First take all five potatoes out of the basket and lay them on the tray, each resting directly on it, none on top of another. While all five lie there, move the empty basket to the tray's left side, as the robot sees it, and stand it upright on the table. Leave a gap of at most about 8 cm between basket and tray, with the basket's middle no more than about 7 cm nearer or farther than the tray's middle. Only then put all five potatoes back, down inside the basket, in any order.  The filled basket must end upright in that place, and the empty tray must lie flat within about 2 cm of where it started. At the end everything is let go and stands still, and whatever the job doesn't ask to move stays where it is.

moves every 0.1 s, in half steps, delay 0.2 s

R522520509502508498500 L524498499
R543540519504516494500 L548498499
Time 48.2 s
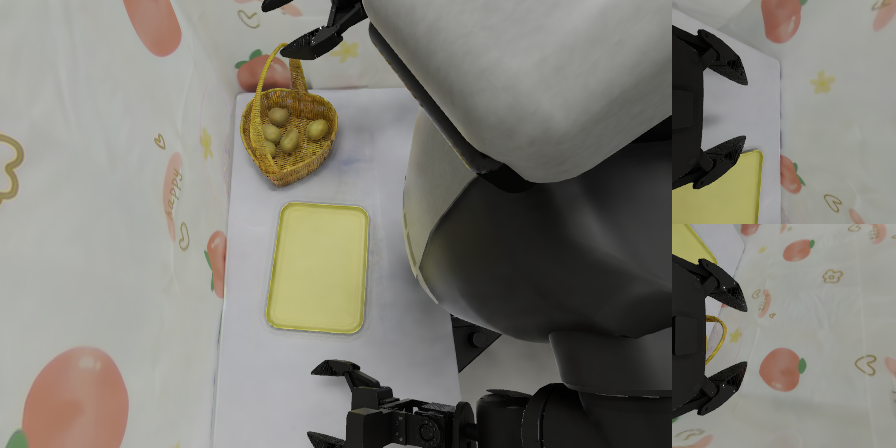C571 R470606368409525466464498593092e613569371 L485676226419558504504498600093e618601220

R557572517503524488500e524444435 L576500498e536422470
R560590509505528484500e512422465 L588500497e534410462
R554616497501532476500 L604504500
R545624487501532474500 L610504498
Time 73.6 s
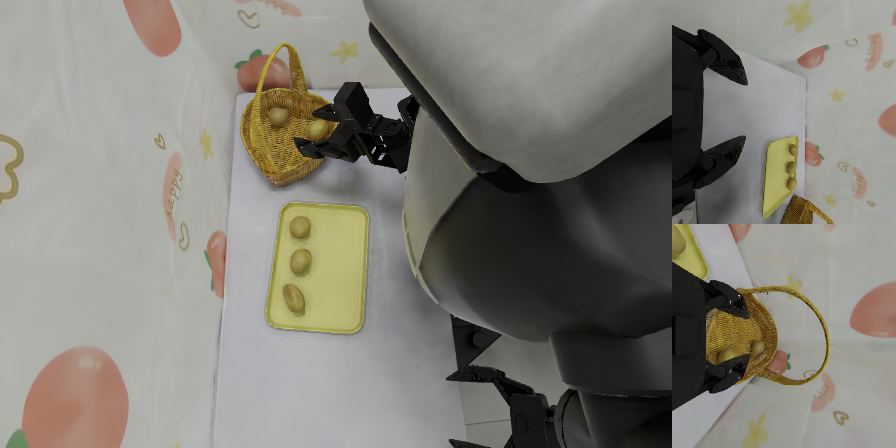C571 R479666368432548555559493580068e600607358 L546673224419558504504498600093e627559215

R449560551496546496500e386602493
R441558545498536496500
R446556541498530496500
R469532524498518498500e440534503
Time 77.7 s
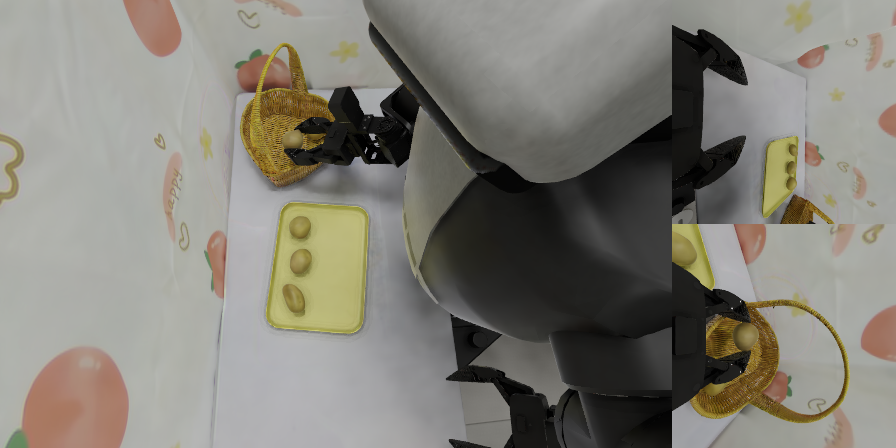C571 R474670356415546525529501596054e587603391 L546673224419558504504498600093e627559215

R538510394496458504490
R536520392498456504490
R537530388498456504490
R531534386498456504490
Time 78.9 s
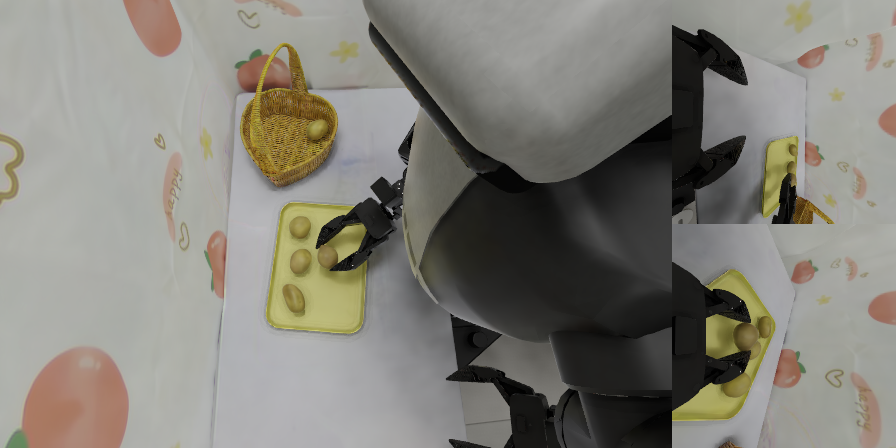C571 R494687286428540443439504579054e579614387 L546673224419558504504498600093e627559215

R503534446500482500490e486530467
R498532466498490500490
R497522486
R498504492
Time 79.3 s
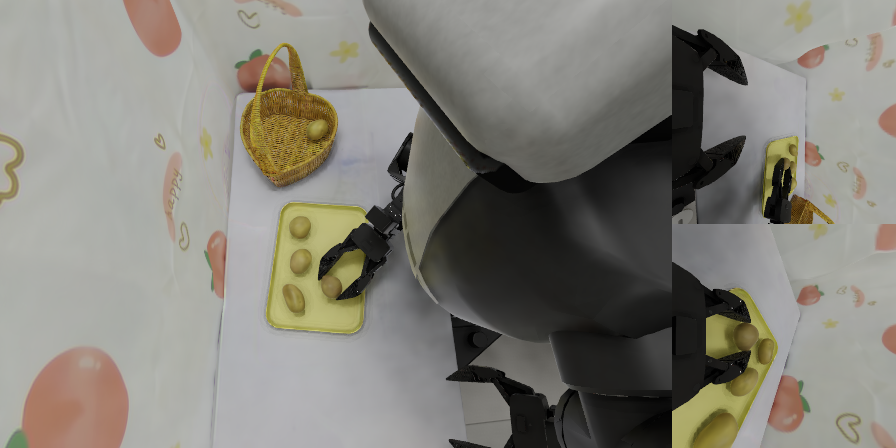C571 R495693278435540436431504572054e575619382 L546673224419558504504498600093e627559215

R498496494
R498496494
R498496496
R498496496
R500498496
hold
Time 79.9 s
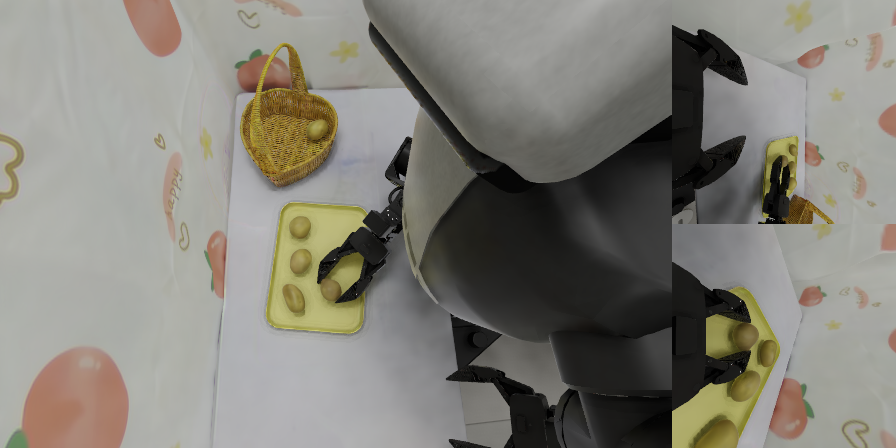C571 R494694277435540435431504572054e575621381 L546673224419558504504498600093e627559215

hold
hold
hold
R500500500500500500514
R500500500500500500514
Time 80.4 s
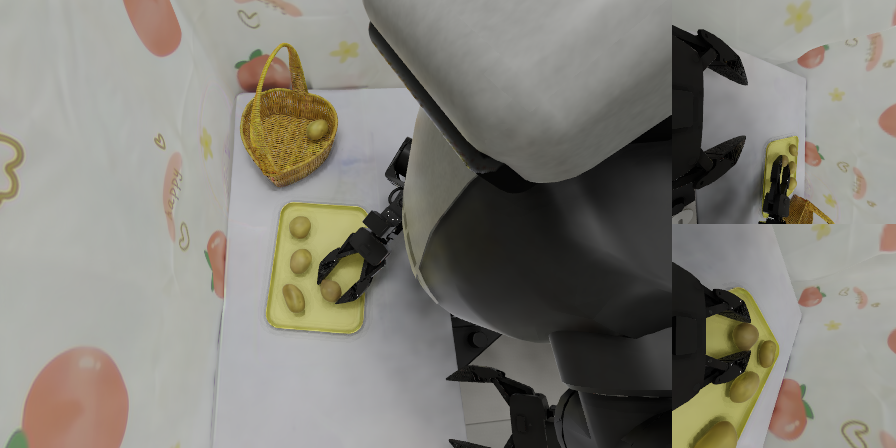C571 R494694276435540435431504572054e575621381 L546673224419558504504498600093e627559215

R500500500500500500512
R500500500500500500506
hold
hold
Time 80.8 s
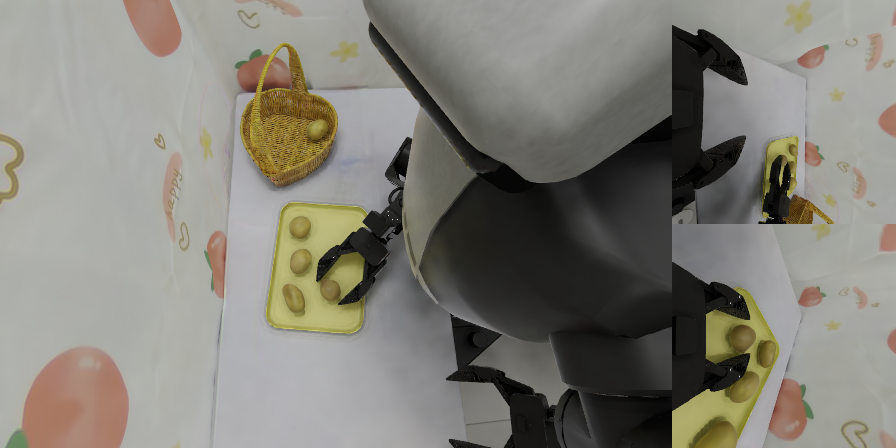C571 R494693276435540435431504572067e575620381 L546673224419558504504498600093e627559215

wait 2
R504484528504506498500
R509466555508514498500
R507458587512524495500
R502460602517532491500
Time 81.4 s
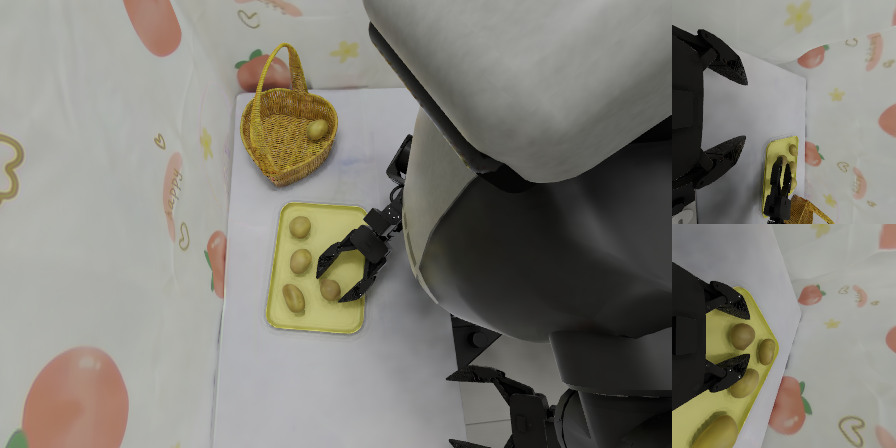C571 R495690281432542439434502575067e577617384 L546673224419558504504498600093e627559215

R493462614519536489500
R491464616517538489500
R487468617517538487500e552444503
R485472617517538485500e553450491
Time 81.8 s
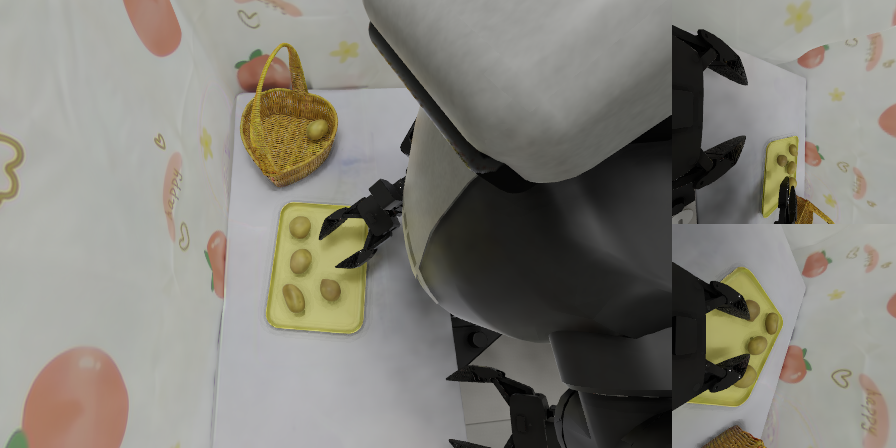C571 R493682306423554467457495590067e587605389 L546673224419558504504498600093e627559215

R481474623515540485500
R481478625515540485500
R482480631513540481500
R484480633509540480500
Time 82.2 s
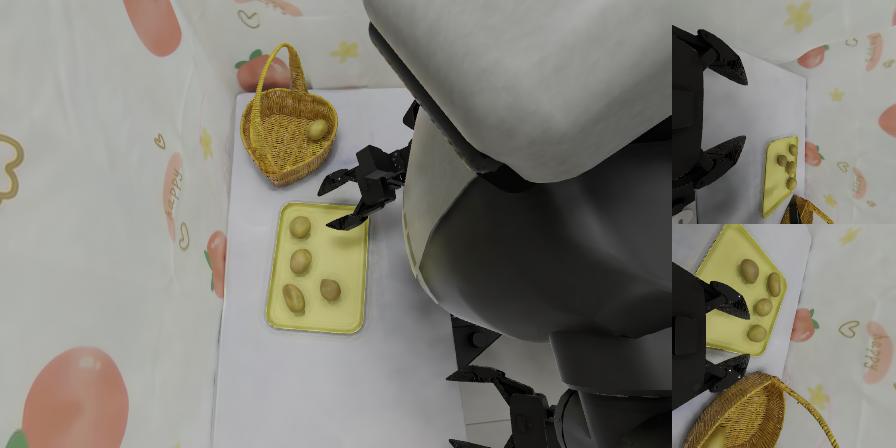C571 R490678330426567494483489598067e595598387 L546673224419558504504498600093e627559215

R484478639507538480500
R488480640507536478500
R484478637507536480500
R480476633503534484500
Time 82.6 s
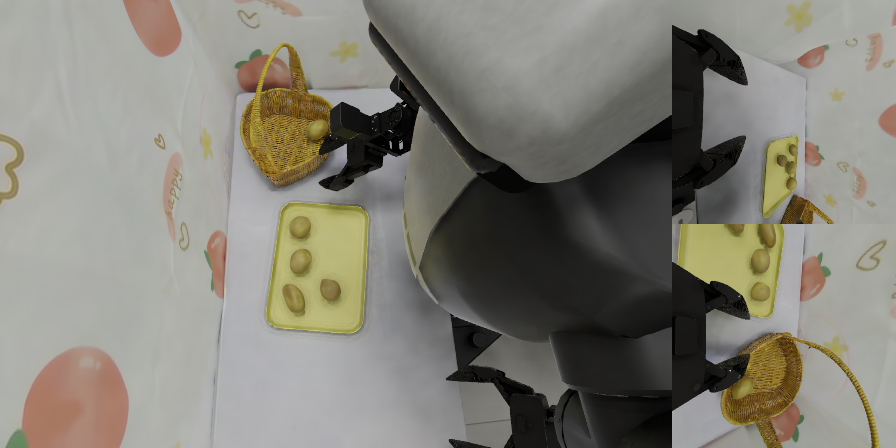C571 R490677355440579514506486599067e598600380 L546673224419558504504498600093e627559215

R481476617501528486500e467556486
R484478607503524488500e451550511
R488486567504512494500
R490492531504506500500
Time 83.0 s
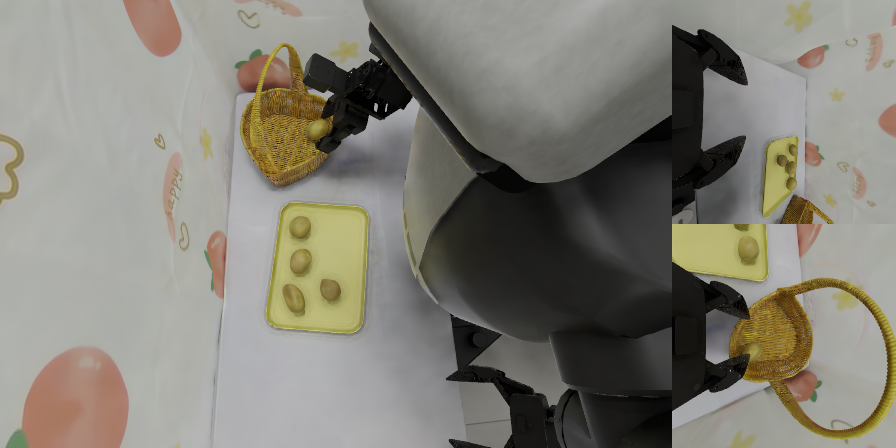C571 R489674373453585522520486597067e596606375 L546673224419558504504498600093e627559215

R500498506
hold
R500500504
hold
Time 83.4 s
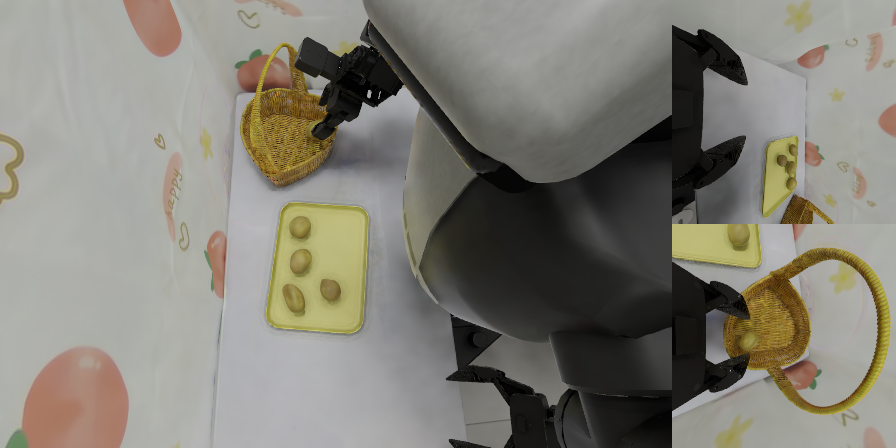C571 R487673377453585524522485596067e593609376 L546673224419558504504498600093e627559215

hold
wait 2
R501522512498514496500
R503544522499528490500
R493562526499516484500e449536519
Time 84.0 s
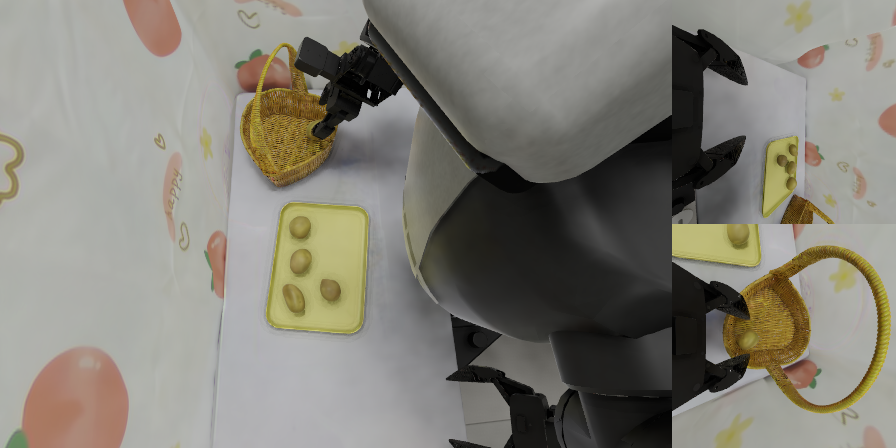C571 R488676379458586528529483594067e589612377 L546673224419558504504498600093e627559215

R479568525499500482500e436518560
R487566525503480478500
R494560506503466476500
R494548502501472482500
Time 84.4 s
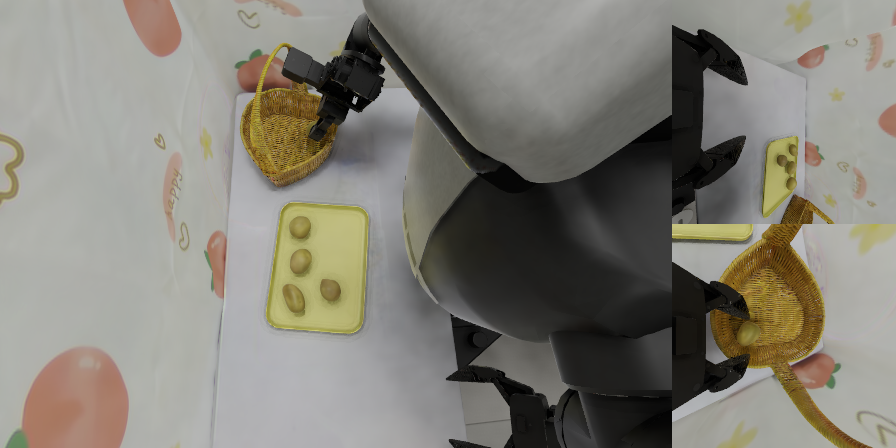C571 R486689384469591528522479595067e580616383 L546673224419558504504498600093e627559215

R492540502501484490500e463484550
R496520502500492496465e482480539
R504504498500496498465
R506500498500498498472
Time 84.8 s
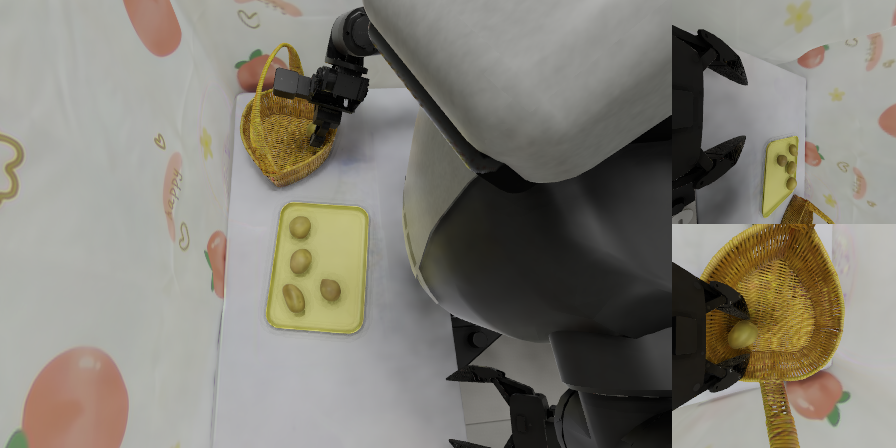C571 R485695384472593525511477597057e573615391 L546673224419558504504498600093e627559215

R502500498500500498481
R500500500500500500481
R498500500500500502481
hold
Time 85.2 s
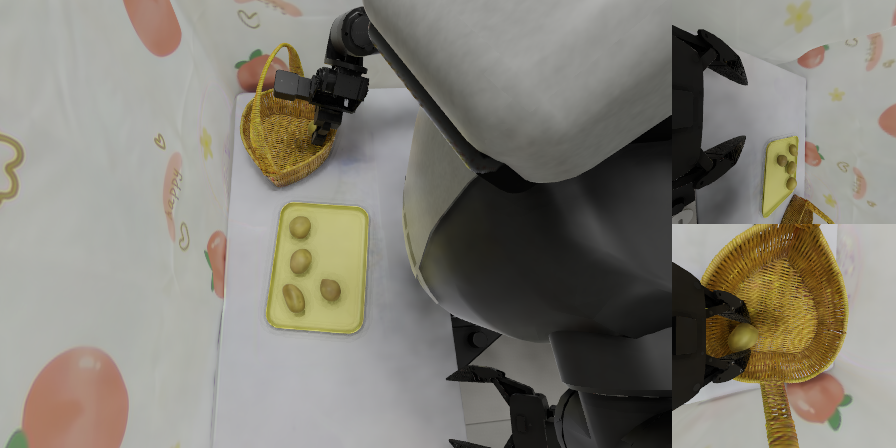C571 R485695384472593525511477597052e573614392 L546673224419558504504498600093e627559215

hold
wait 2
R494470498503492512490
R486440497507486522490
R495422486506480530490
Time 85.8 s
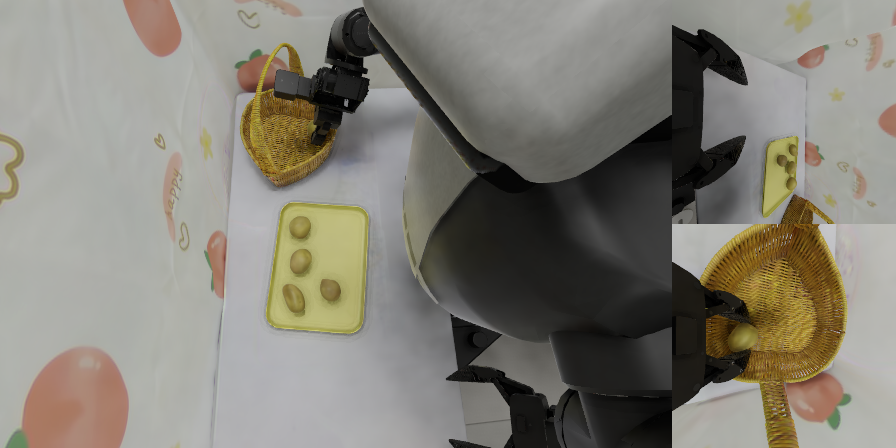C571 R484691384466591525509477597052e577609393 L546673224419558504504498600093e627559215

R502418472504478532490
R525426445498476530490
R532434430492476530490
R550456405487476521490
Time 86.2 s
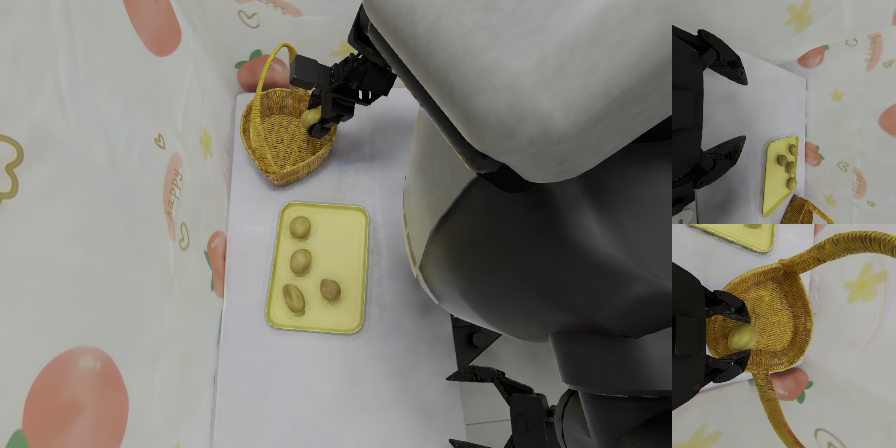C571 R482676378443580520502476597052e588595395 L546673224419558504504498600093e627559215

R556472393485478517490
R549498383481480509490
R543518378480482501490
R525532379482482497490
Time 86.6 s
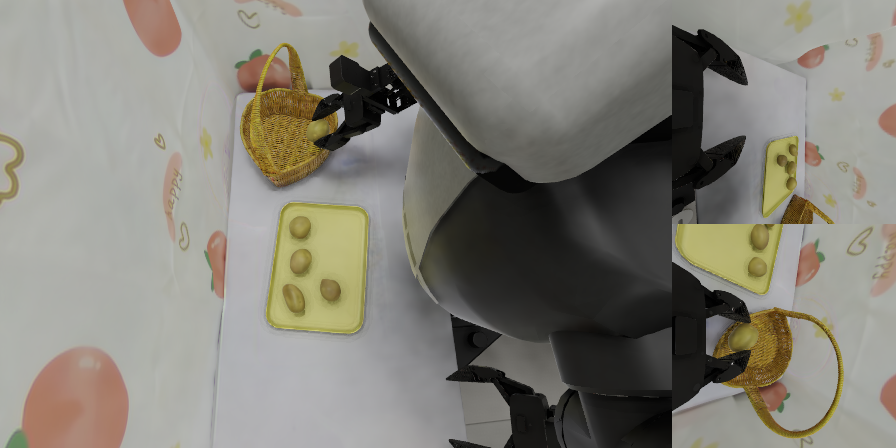C571 R490669355430571501488487598052e597581395 L546673224419558504504498600093e627559215

R515540379482482495490
R507542382486480491490
R505544382489474487490
R499536386493466486490
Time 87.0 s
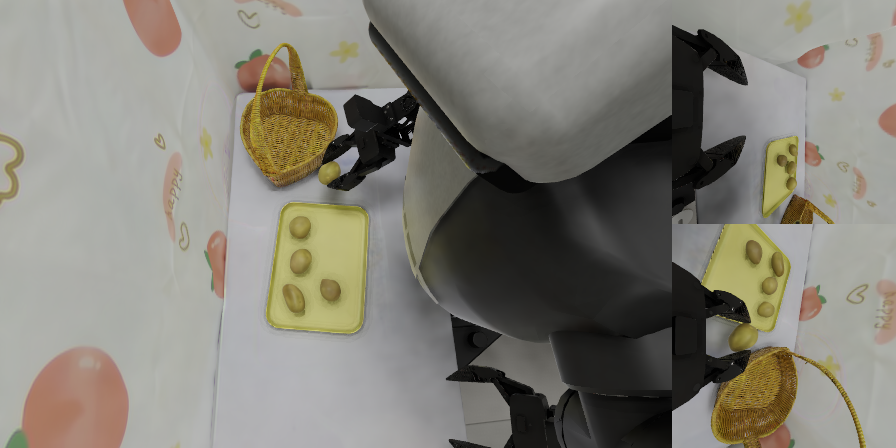C571 R495678331436575484474499597052e591591395 L546673224419558504504498600093e627559215

R498532390495462486490
R492524395499460486490
R492524401501458484490
R483522413503464488490
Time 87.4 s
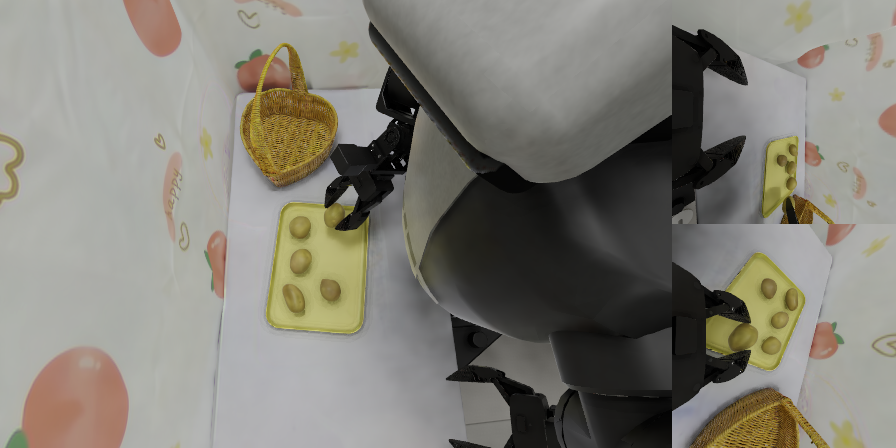C571 R498686313452582469452505588052e580607392 L546673224419558504504498600093e627559215

R480526425502470492490
R487530445500480494490
R488532467502490498490
R495520488
